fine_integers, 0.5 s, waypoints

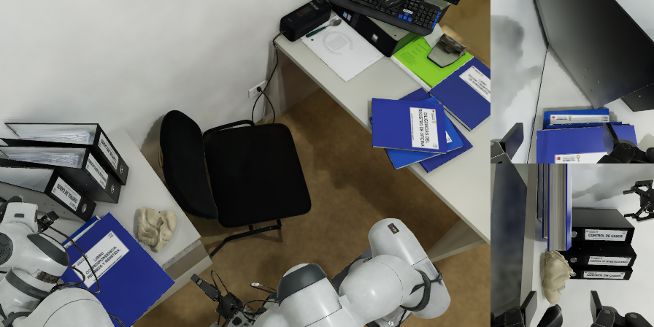R 350 149 40, 96 26 -1, 1 0 100, 64. L 702 430 249, 42 2 -91, 8 -100 1, 89. Camera 137 105 1358, 31 -23 -92, -60 -80 0
34957,14867,4042,10817,14065,14017,6378,70162,42973,24890,-30605,-1277,-6805,8932

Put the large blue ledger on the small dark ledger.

34160,22152,3310,9493,15377,15429,6424,69743,43243,25281,-30462,-1459,-6458,8938
